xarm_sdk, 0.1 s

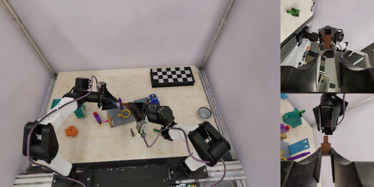R 292 -16 247, 26 95 15, 32 -23 92, 22. L 310 57 261, 0 -97 -24, 31 -23 92, 36. Camera -131 -43 983, 56 -3 -83, -6 -100 0
right.set_servo_cartesian([292.4, -15.8, 247.1, 80.8, -21.2, 168.2])
right.set_gripper_position(205)
left.set_servo_cartesian([309.6, 57.3, 261.2, 104.3, 17.4, 4.2])
left.set_gripper_position(344)

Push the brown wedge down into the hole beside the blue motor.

right.set_servo_cartesian([299.2, -26.7, 253.5, 84.4, -32.6, 164.6])
right.set_gripper_position(0)
left.set_servo_cartesian([307.7, 83.8, 255.7, 110.1, 9.4, 12.0])
left.set_gripper_position(345)
